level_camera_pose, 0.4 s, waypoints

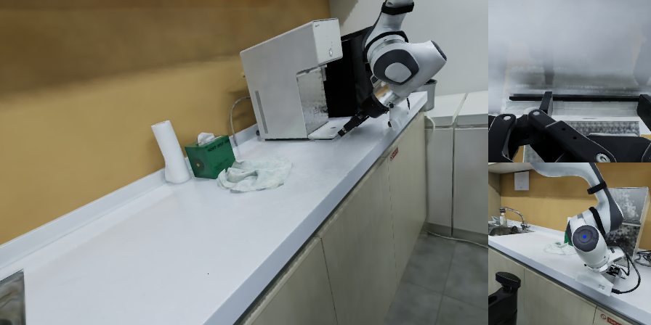R 310 270 874, -56 60 57, -71 0 -70, 83. Camera 281, -8 32 94, 97 26 0
R578568469444560557429500430083

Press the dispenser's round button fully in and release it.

R581564465444560557429500429083
